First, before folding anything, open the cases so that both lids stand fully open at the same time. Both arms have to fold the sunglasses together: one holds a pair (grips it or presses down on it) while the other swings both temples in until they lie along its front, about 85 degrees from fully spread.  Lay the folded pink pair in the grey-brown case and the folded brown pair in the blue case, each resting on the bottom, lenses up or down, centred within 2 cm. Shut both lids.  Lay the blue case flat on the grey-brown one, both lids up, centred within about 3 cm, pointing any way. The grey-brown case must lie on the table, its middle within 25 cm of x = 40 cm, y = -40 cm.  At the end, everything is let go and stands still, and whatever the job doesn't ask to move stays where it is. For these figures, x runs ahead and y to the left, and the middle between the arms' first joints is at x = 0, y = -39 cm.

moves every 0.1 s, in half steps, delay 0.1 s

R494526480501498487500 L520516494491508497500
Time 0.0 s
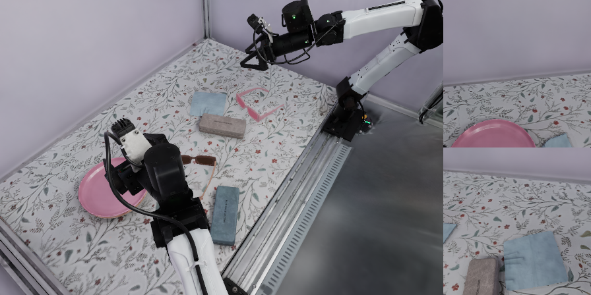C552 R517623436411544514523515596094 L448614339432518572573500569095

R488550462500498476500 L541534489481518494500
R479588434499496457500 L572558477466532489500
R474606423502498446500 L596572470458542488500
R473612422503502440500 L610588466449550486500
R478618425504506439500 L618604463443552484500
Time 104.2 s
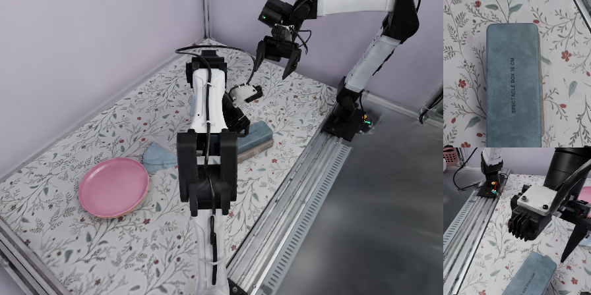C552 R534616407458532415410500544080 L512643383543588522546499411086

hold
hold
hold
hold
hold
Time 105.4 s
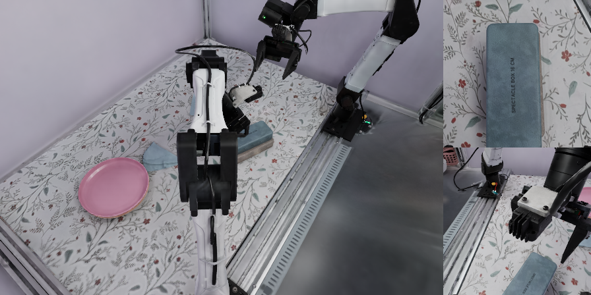C552 R534615407458532415410500544080 L512643383543588522546499411086

done
